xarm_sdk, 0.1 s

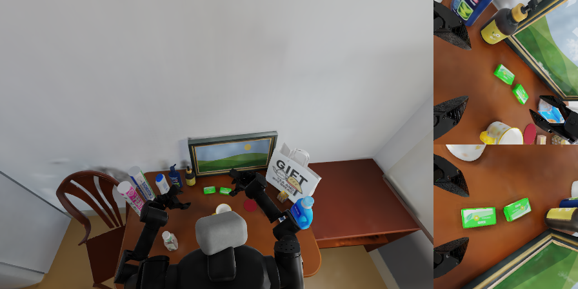R 572 -107 72, 24 48 -84, 93 -36 6, 74. L 494 191 139, 45 -54 -71, -82 -56 -10, 82. Camera -98 2 1296, 67 -3 -74, -7 -100 -3
right.set_servo_cartesian([571.8, -107.1, 71.7, 176.2, -32.4, 70.6])
right.set_gripper_position(685)
left.set_servo_cartesian([494.3, 190.8, 139.0, -172.2, -44.3, -61.4])
left.set_gripper_position(752)

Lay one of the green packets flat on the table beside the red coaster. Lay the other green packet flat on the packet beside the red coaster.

right.set_servo_cartesian([571.5, -109.6, 70.8, 176.6, -32.4, 70.4])
right.set_gripper_position(676)
left.set_servo_cartesian([531.4, 145.8, 108.0, -171.8, -42.2, -67.1])
